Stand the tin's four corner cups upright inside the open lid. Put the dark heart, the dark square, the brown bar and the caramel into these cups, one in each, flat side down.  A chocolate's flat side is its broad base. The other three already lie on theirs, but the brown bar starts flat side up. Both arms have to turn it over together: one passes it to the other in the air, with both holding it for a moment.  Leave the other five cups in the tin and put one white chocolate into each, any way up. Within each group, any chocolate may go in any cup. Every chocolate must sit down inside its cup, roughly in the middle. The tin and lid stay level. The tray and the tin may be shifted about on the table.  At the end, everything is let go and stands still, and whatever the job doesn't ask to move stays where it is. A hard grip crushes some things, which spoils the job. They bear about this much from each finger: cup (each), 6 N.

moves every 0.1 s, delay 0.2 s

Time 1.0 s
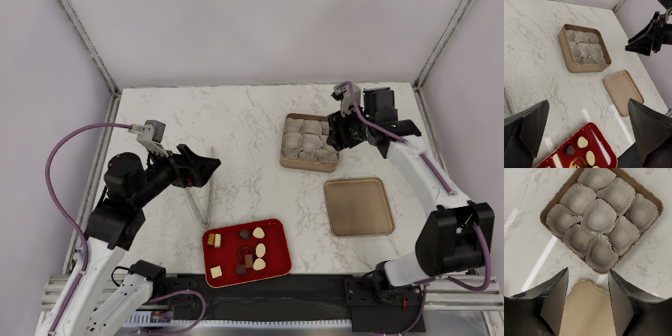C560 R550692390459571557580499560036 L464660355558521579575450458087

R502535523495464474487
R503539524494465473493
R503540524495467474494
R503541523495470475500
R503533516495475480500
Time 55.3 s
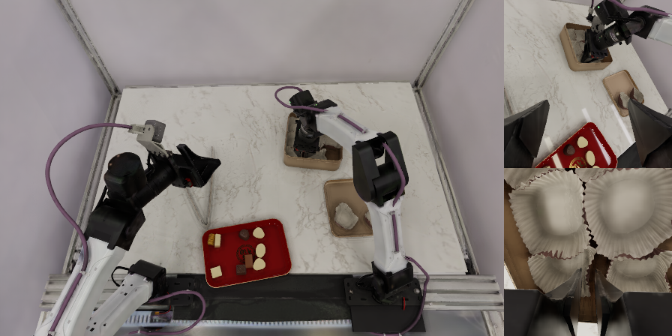C560 R531730397498596527599506485003 L464660355558521579575450458087

hold
hold
hold
hold
hold
hold
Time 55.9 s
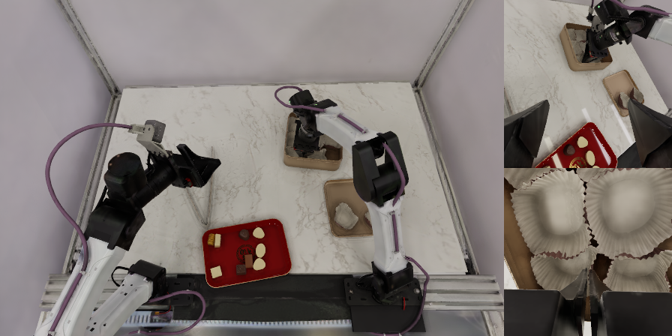C560 R531729397498596527599506485002 L464660355558521579575450458087

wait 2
R503494501
R506488502
R508470503
R511454503
R512438500
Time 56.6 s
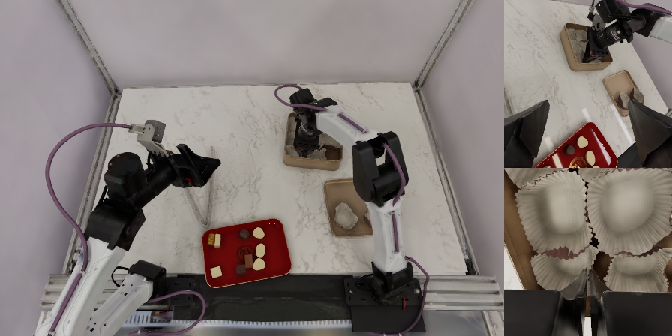C560 R531727398498596527599506485002 L464660355558521579575450458087

R515429496500498500500
R534446481500487497500
R552465466501476495500
R568486455502467493500
R572494458506461494500
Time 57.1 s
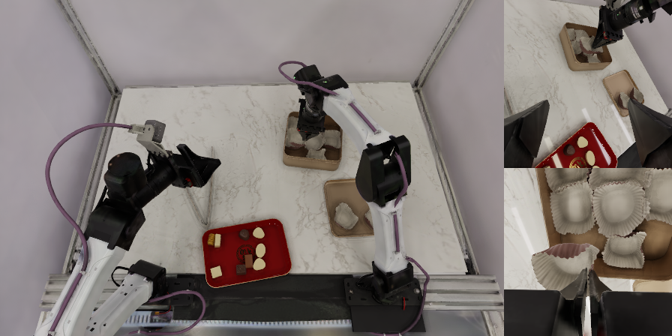C560 R540707394497596527600505494002 L464660355558521579575450458087

R566497470510457496500
R561500475512454496500
R559505477513454496500
R559510476512455496500
R552515479511462497500
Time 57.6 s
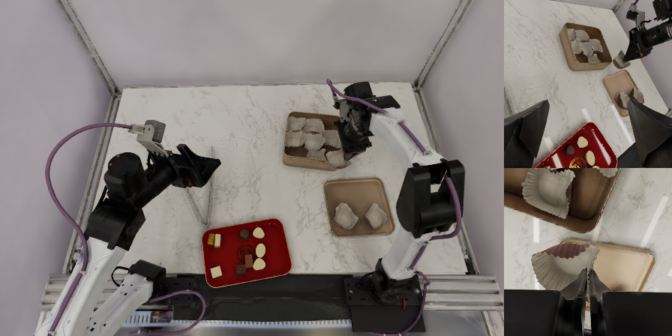C560 R568708377491596528593499536002 L464660355558521579575450458087

R544519484510468498500
R530519491509475499500
R520517494507480500500
R509509501507485501500
R502502503507490501500
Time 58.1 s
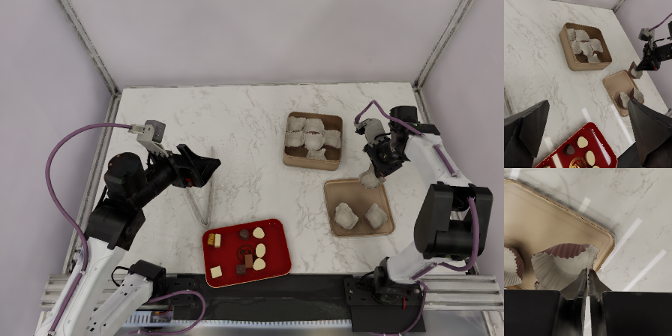C560 R585715369486595528581495558002 L464660355558521579575450458087

R499499504506493502500
R498499502505495502500
R498499501504496502500
R499500500503497502500
R499500500502498502500
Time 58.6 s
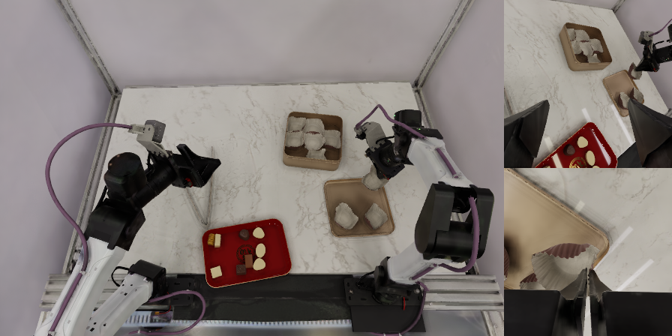C560 R585716370483594530576493564002 L464660355558521579575450458087

hold
hold
hold
hold
hold
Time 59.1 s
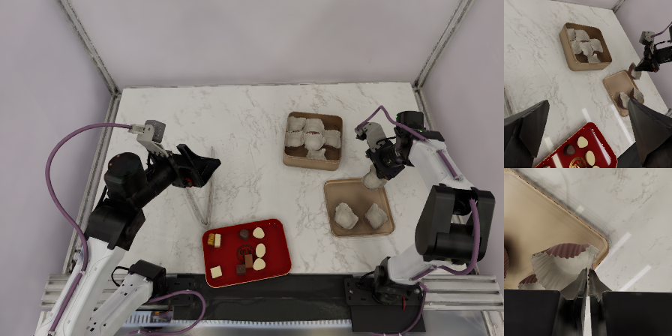C560 R585716370481593532575493566002 L464660355558521579575450458087

hold
R500509499496501500500
R500519498493501501500
R500529497490501502500
R500537496486500502500
R499534496487500502500
R499527497490500501500
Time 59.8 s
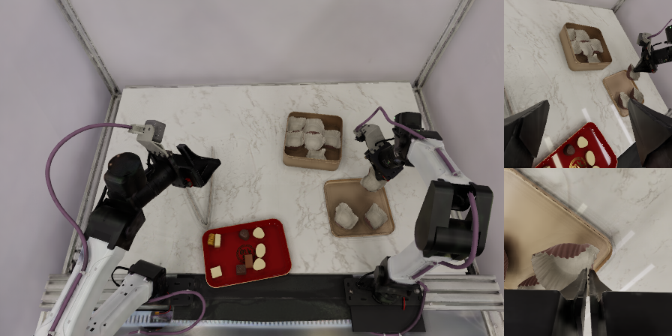C560 R585721370480595526575498566002 L464660355558521579575450458087

R499516499494500501500
R500511501496500500500
R500508501496500500500
R500507501497500500500
R500505501
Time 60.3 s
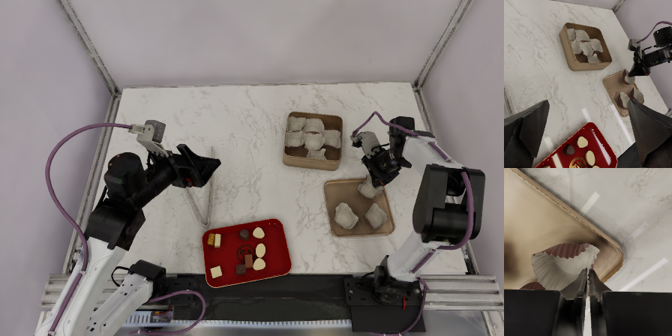C560 R585727369479596518575504566002 L464660355558521579575450458087

R500503501
R500503501498500500517
R500503501498500500517
R500503501498500500513
hold
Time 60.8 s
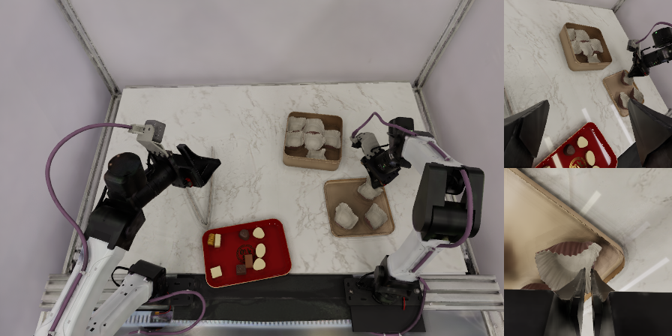C560 R585728368478596517575505566018 L464660355558521579575450458087

hold
hold
R501486501504501499500
R501473502509501498500
R497452508518498497500
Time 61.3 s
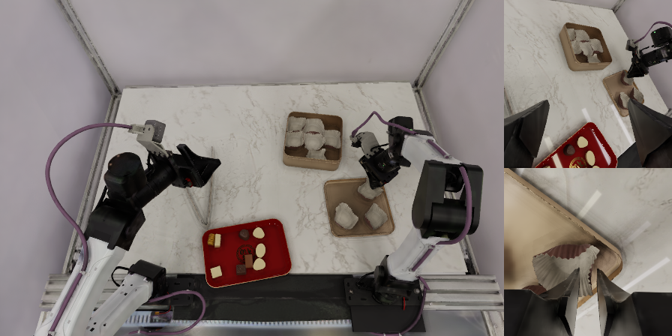C560 R585729369478596517575505566018 L464660355558521579575450458087

R493433512525496496500
R473442522523485497500
R452461530517474497500
R435481540511465497500
R431492542508461497500
